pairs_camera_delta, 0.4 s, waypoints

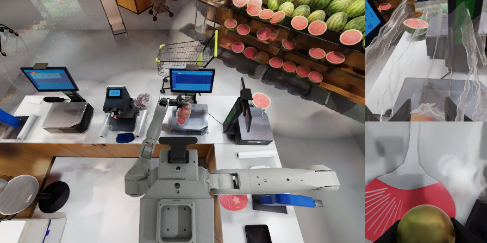R 432 491 1226, 13 39 91, 97 -23 -4, 46. L 40 -162 1365, 96 0 30, 12 92 -37, 32. Camera 1471, -1 -48 -88

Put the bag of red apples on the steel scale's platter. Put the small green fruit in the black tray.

R: position x=+57 y=+130 z=-59 rotation rx=-8.6 ry=+4.3 rz=+5.5 grip=-11 | L: position x=+86 y=+23 z=+47 rotation rx=+1.3 ry=-14.5 rz=+6.8 grip=-11
